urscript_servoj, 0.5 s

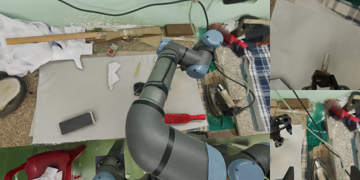R joints -73 -53 -112 -77 81 15, 376 -371 435, 50 -1 -87, -1 -100 1, 88. L joints -120 -129 -77 -65 90 38, 553 -171 72, -1 0 -100, -93 -37 1, 24. Camera 268 184 850, 21 -6 -98, -8 -100 4
servoj([-1.2654, -0.9228, -1.9512, -1.3375, 1.4087, 0.2688]) # right
rq_move(0) # right
servoj([-2.0971, -2.2450, -1.3457, -1.1297, 1.5713, 0.6598]) # left
rq_move(185) # left

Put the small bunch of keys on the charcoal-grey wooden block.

servoj([-1.9452, -1.9583, -1.7992, -0.9562, 1.5737, 0.8274]) # left
rq_move(255) # left
